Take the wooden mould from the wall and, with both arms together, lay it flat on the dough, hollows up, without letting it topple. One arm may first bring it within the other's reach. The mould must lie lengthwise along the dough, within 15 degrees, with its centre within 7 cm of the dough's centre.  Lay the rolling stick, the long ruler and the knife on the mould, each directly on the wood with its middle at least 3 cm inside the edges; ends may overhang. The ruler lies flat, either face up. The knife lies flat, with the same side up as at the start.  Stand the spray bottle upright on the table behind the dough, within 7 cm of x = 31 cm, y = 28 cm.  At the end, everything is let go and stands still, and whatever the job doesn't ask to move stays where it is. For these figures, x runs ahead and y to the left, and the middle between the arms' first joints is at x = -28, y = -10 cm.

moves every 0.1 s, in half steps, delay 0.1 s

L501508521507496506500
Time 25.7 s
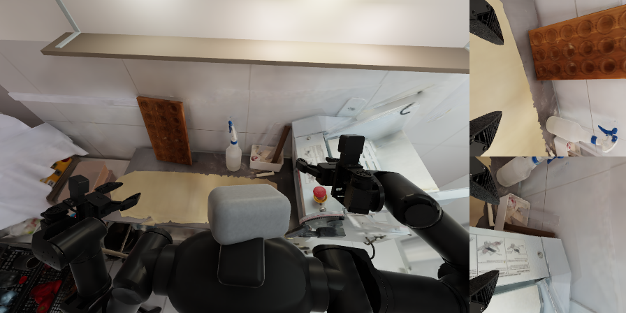C556 R568640345497559580600501503093e632627247 L395672332538558572589499454093e400685236

L503516542512492511500
L520526574521486515500
L530532601530480521500
L556530605533482518494e609550500
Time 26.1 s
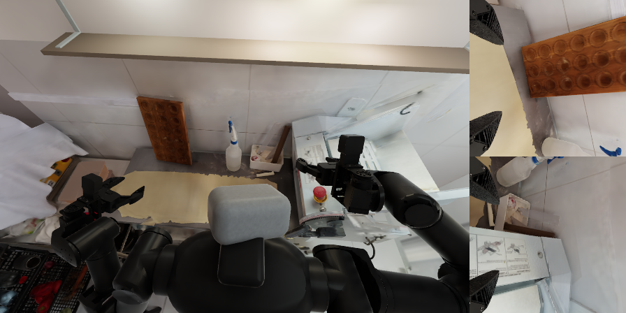C556 R568640345497559580600501503093e632627247 L394676344523552582593515465093e408690237

L569528602532482513494e606534487
L567524583526484510494
L567522567521486505500
L564520562519484504500
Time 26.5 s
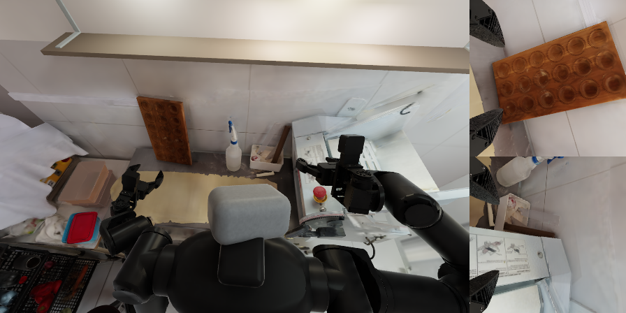C556 R568640345497559580600501503093e632627247 L404680365501531595594533488087e429698236

L566520562518482502500e527500490
L577516567520480501500e520502501
L581516568522478503500
L591512570523474497500
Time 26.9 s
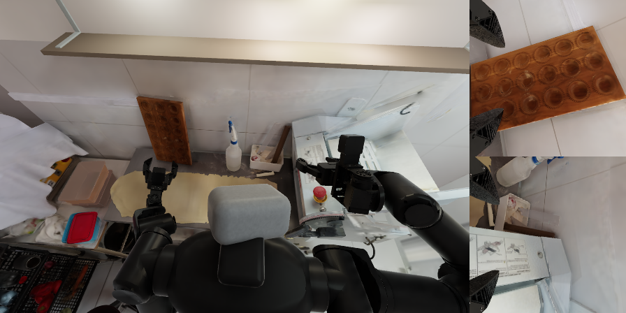C556 R568640345497559580600501503093e632627247 L415681378481514597592537513086e437699238

L591510568524472495500e520514556
L591502566524470495500e513514575
L586504563522470495500
L580496564522470493500
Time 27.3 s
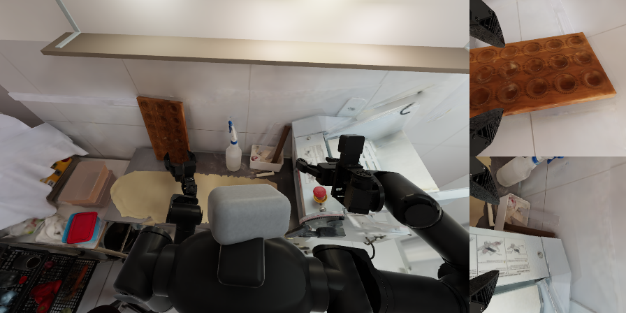C556 R568640345497559580600501503093e632627247 L429682390456498590586529542086e443701252

L570498561521466490500e519498623
L546492558516474493500e509492613
L524488557513484499500
L505492532506490499500
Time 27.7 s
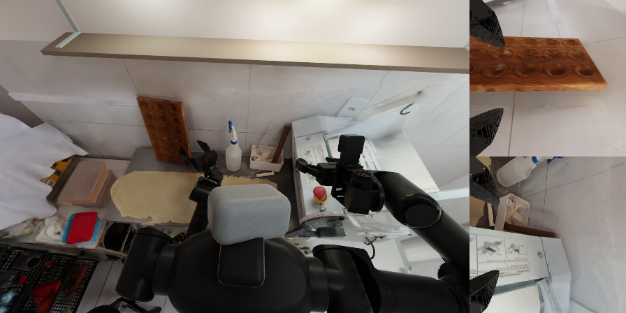C556 R568640345497559580600501503093e632627247 L438681401439490579576518562086e447701270

L504500511e497496520
Le490500506
hold
hold
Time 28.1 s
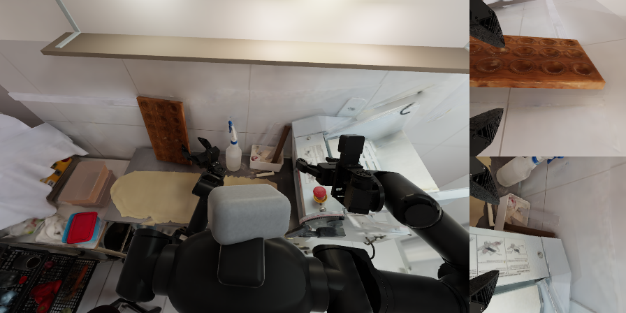C556 R568640345497559580600501503093e632627247 L438681403438490578576517563086e447700275

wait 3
L494498509501492502495
L486498515501484504495
L477494530503476505493
L466490541503470507495e502468589
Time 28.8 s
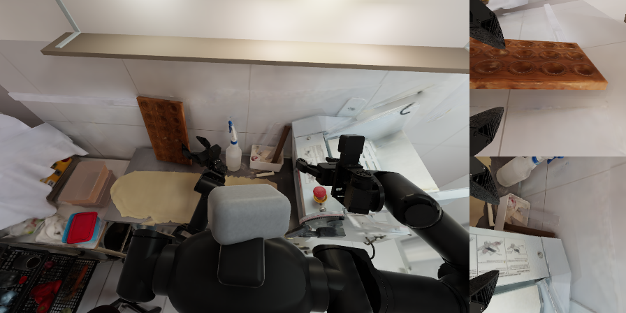C556 R568640345497559580600501503093e632627247 L435681405430488570568519571082e448698282

L458488550503476507494e488466586
L453482551503486505500
L454488539501492502495
L458490531
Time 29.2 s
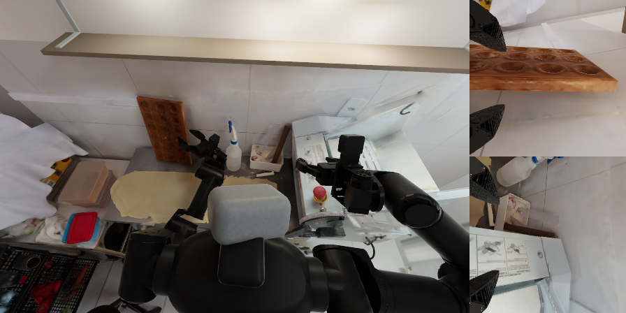C556 R568640345497559580600501503093e632627247 L427679414422485561557520579076e447693294

L476494517e471490520
L491496504e475494511
L501494502
hold
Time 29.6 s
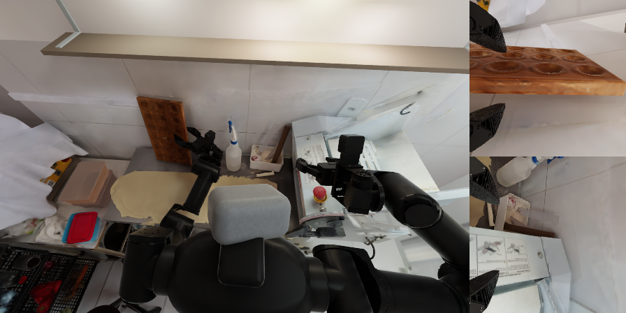C556 R568640345497559580600501503093e632627247 L424678416422485560557520580074e444691298

hold
hold
L500500500500500500460
L500500500500500500460
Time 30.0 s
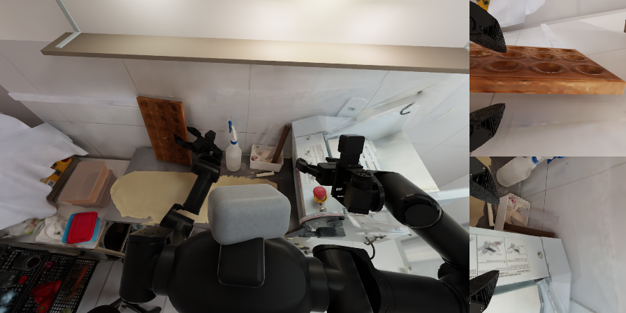C556 R568640345497559580600501503093e632627247 L424678416422485560557520580067e444691298

L500500500500500500460
L500500500500500500473
L501500502500502500483
L501500502500502500483
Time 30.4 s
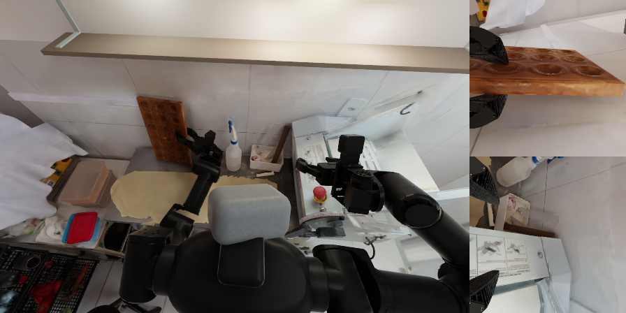C556 R568640345497559580600501503093e632627247 L423678416421485560557520580039e443691298

L501500502500502500483
L494488490501500496490
L486474480501500494490
L482466471504500493490
L481464467506500493481e469508485
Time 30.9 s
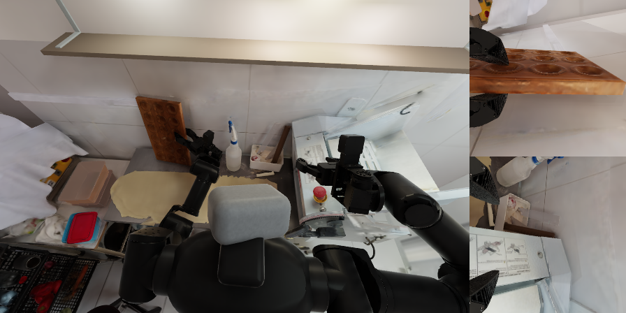C556 R568640345497559580600501503093e632627247 L422676413421488560558519579035e441693295

L482466463507500496481e465508484
L484468463507500497483
L487476458507500497483
L488482454508502500486
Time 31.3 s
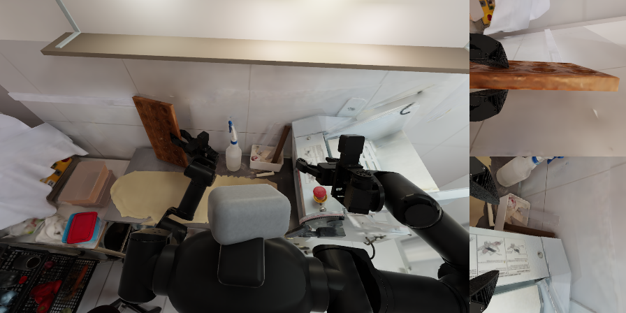C556 R568640345497559580600501503093e632627247 L418671406421489560558514580025e436695290

L485488449508502500485
L482492446508500500487
L476490445511500498487
L470490444511500498488
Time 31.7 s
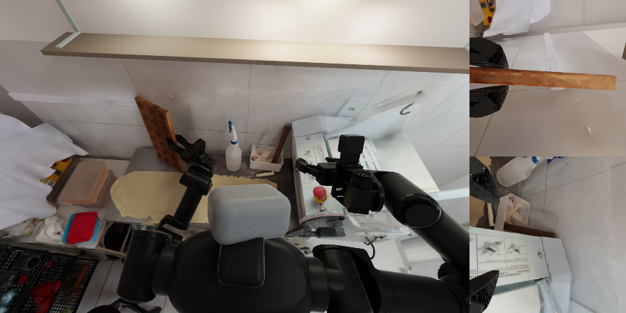C556 R568640345497559580600501503093e632627247 L416671397422486561560511579021e432697283

L473494455510500502487
L477498468509498504490
L484504482509498506490
L490510490508498510490
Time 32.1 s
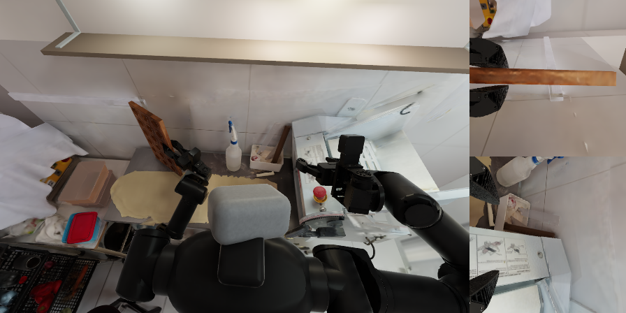C556 R568640345497559580600501503093e632627247 L412672390423482561561507579020e427699274

L495506495504498507490e504504491
L497498497e510504494
L497498495
L497498495
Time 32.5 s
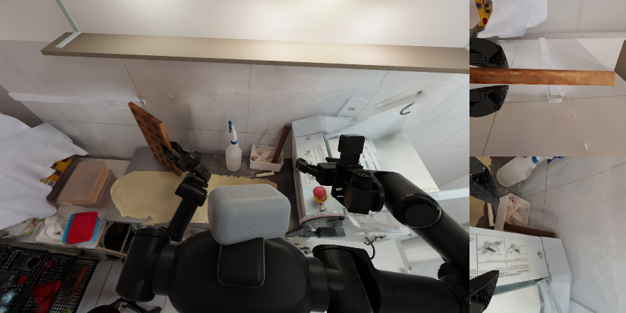C556 R568640345497559580600501503093e632627247 L412673390423479561561507579020e427699273

L497498495
L497498495
L497498497
L497498497
L497498497
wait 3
L500498500500500500514
L500498500500500500513
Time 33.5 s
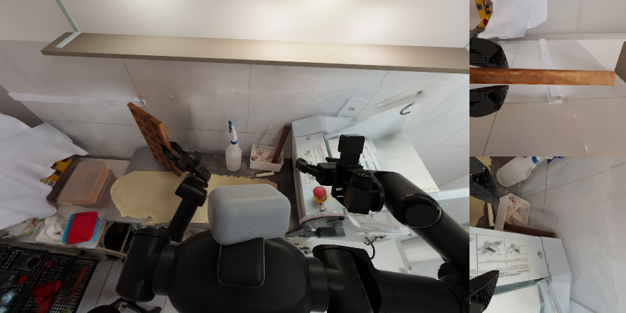C556 R568640345497559580600501503093e632627247 L412673389423478560560507580021e427699273

L500500502500500500510
L501504502
L501504502
L500500500
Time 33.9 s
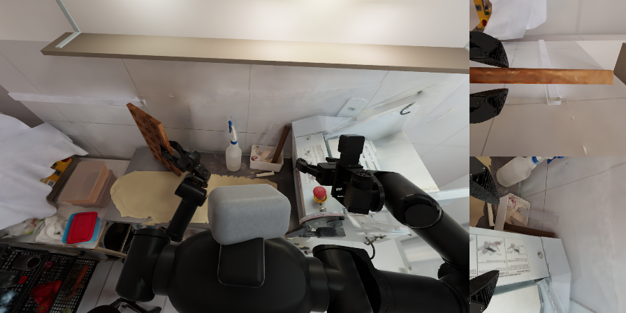C556 R568640345497559580600501503093e632627247 L411673389423478560560507580031e427699273

hold
hold
hold
hold
hold
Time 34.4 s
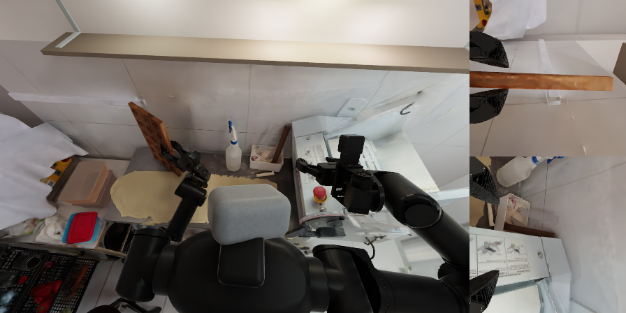C556 R568640345497559580600501503093e632627247 L411672389423478560560507580031e427699273

hold
L484502515503500503500
L470504532504502507500
L466504533504502509500
L469502528503500507500
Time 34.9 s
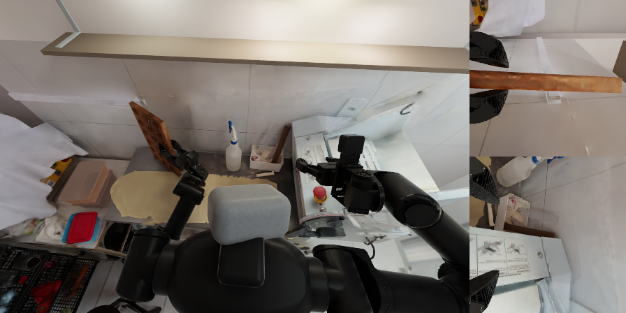C556 R568640345497559580600501503093e632627247 L408673393424475560561507579031e425698274

L479500520
L487496511
L493496504502500500469
L498496501502500500469
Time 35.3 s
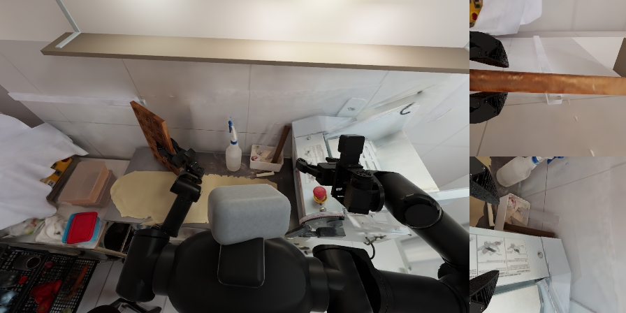C556 R568640345497559580600501503093e632627247 L404673396425473560561508579022e423698277

L498498501502500500478
L500498502500500500481
L500498502500500500481
L500498500500500500481
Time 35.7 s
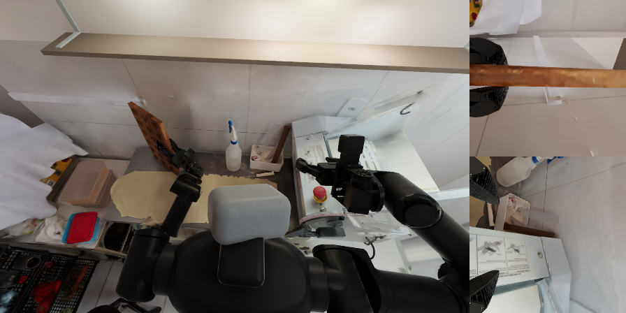C556 R568640345497559580600501503093e632627247 L404673396425473560561508579020e423697277

L487486503495502495490
L475476509490506490490
L469466501490506490490
L468460495490506490490
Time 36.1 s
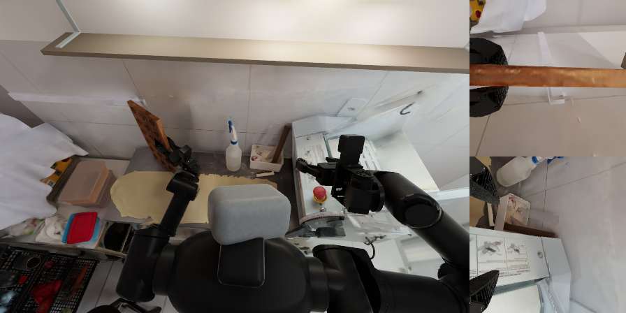C556 R568640345497559580600501503093e632627247 L401671398426482565564510576020e421697276

L468452487492508490490
L470444481494508492490
L473440473496506493490
L476436472499506494490
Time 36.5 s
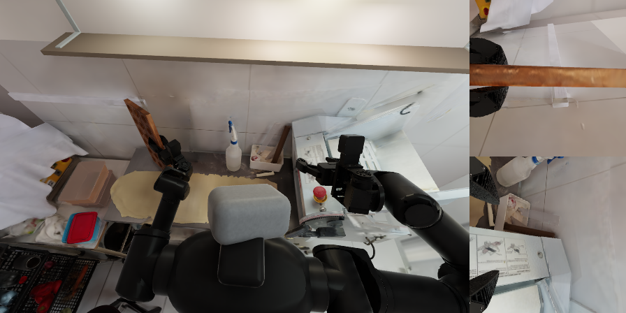C556 R568640345497559580600501503093e632627247 L396667396430495571570512570020e417696274

L482450479
L488466489506498501490
L495480495
L497478495506500501490
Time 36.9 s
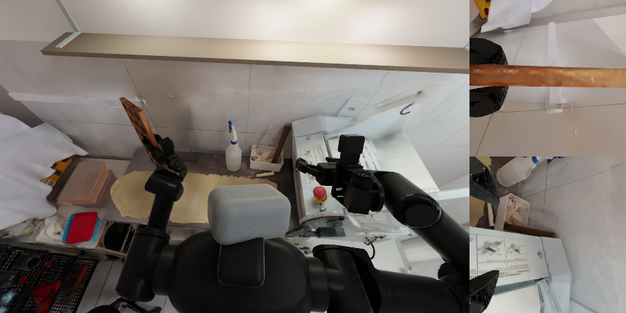C556 R568640345497559580600501503093e632627247 L394664394431497572571512569020e416696273

L497478495506500501490
L497478495506498501490
L497482497
L498488500
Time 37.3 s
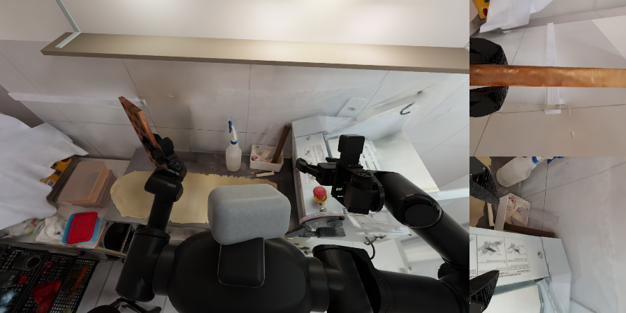C556 R568640345497559580600501503093e632627247 L394662393430496572571511570020e416696273

L502494500
L500496500
hold
hold
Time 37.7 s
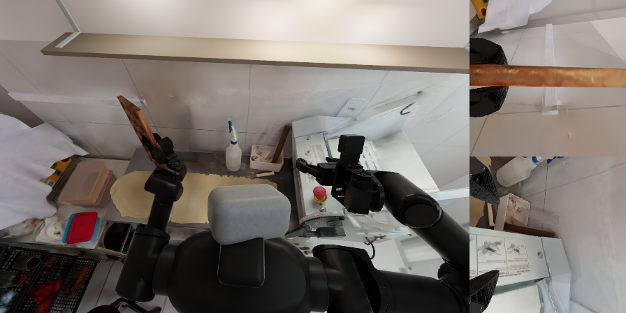C556 R568640345497559580600501503093e632628247 L394661393430495572571511570020e415696272

hold
R485496501507488496495 L511488480500508500490
R471492502516474493495 L519478461499516498490
R452484501524460487491 L525480452499524498490
R441480505526450484493 L529484453499526498490
R433478505527446480493 L537492457498528500490
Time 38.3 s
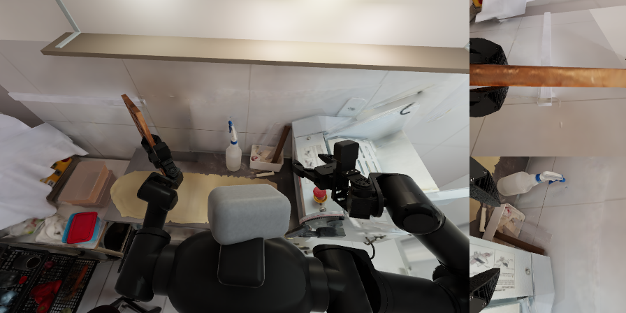C556 R558638346478548585595489531085e632631246 L400657386443497582582509557020e411695263

R431478505526446477495 L540496460498528500490
R425482503522446474494 L542502462500528500490e481486424
R425482505520448474500 L543502465502528500490
R421482506519446472494 L545508463501526502490
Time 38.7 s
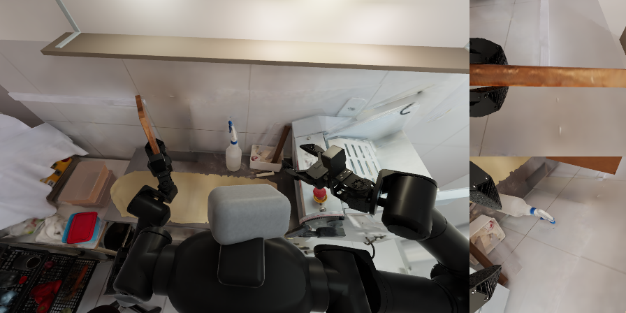C556 R543633348452540578572466561078e632627248 L410656379462496593592509538020e407692248

R418484508518444467500 L547512466501526504490
R418486508514444464494 L553516467501528504490
R420490510511446461500 L555516467501528504490
R423490515509448461494 L557518468501526506490
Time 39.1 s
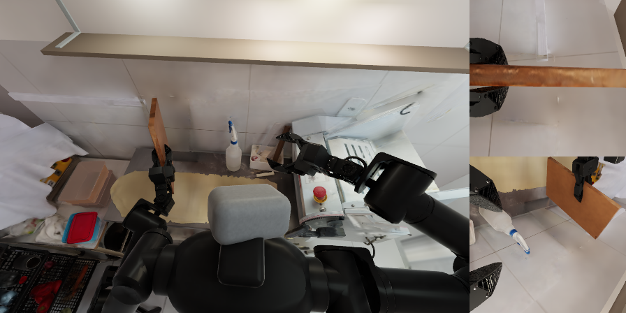C556 R524628349433545559530444577072e628607254 L422657372482493598598511518020e402685233

R422490517507448459500 L558520470503526507490
R422484519508448457494 L564522472503528507490
R422480519508450457500 L566528472500526508490
R424478519507450459494 L566530472498524510490
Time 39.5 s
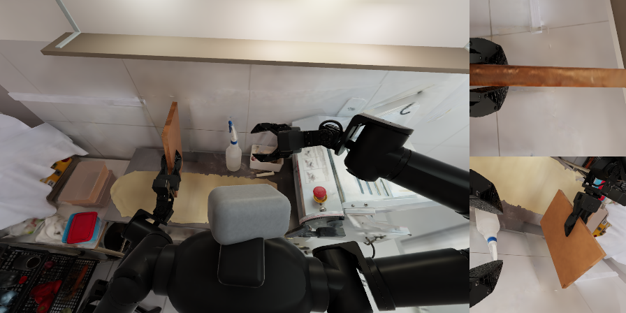C556 R507625351431564534480438576066e613582268 L435659367502489599598517499020e398678225

R422476519507450459495 L570526473500526510490
R425474522506450456500 L570520473500526510490
R425472522506448456500 L569518475497524512490
R431474521507454461500 L571514475497524514490
